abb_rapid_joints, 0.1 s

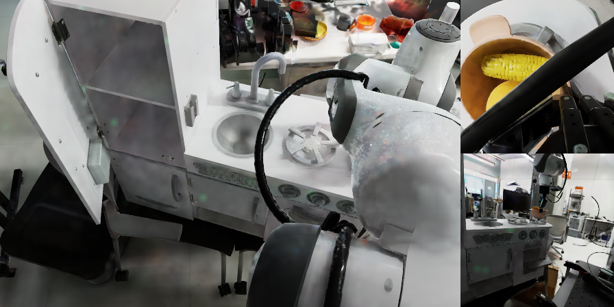R joints -15 35 -12 -85 6 123 -74, 665 -306 365, 7 -6 -100, -72 68 -9, 4. Camera 156 39 1047, 60 -1 -80, -2 -100 0
MoveAbsJ [-14.7,34.5,-12.2,-84.5,5.6,123.1,-73.8], vmax, fine, tool0;
g_MoveTo 4.3;

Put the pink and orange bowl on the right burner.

MoveAbsJ [-14.7,35.3,-12.2,-83.7,5.5,123.0,-73.7], vmax, fine, tool0;
g_MoveTo 0.0;
